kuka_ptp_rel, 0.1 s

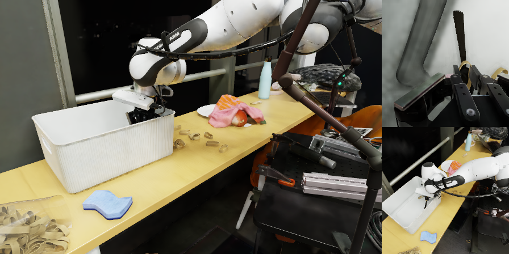R joints 32 69 -36 -65 49 128 76, 774 155 50, 12 11 -99, 99 5 12, 22. Camera 231 794 430, 44 -82 -38, -88 -47 0

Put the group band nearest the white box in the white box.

PTP_REL {A1 -0.13, A2 0.26, A3 0.11, A4 0.31, A5 0.10, A6 0.05, A7 0.07}
GRIP(6.5)
